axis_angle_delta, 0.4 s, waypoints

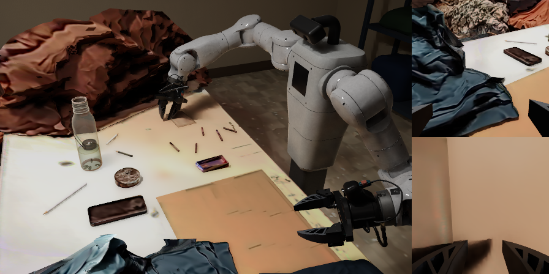R 415 -457 18, 34 8 -94, 92 21 35, 29. L 258 416 187, 90 -35 -28, -37 -93 -4, 90. Camera 631 957 789, -23 -82 -52, -96 27 0

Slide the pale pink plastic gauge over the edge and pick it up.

right position: -1.3 -0.4 -0.2; rotation: -0.05 -0.08 -1.00 1.2; gripper: 3.0
